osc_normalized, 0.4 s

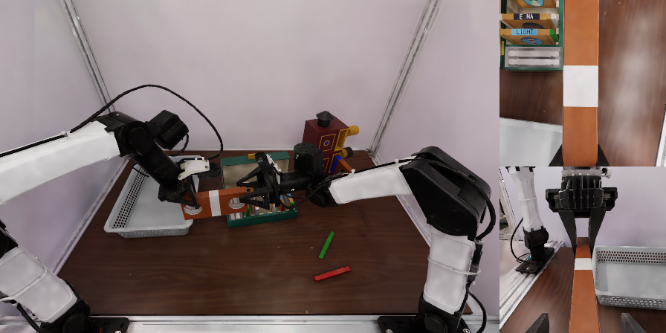R 268 27 211, -17 98 -8, 99 17 -1, 55. L 245 157 205, 8 -41 -91, -98 -18 0, 21. Camera -176 10 659, 77 0 -63, 0 -100 0

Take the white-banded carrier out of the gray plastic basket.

[-0.024, 0.074, -0.003, 0.003, -0.006, 0.017, -0.16, 0.000, 0.000, 0.000, 0.000, 0.000, 0.000, 1.00]
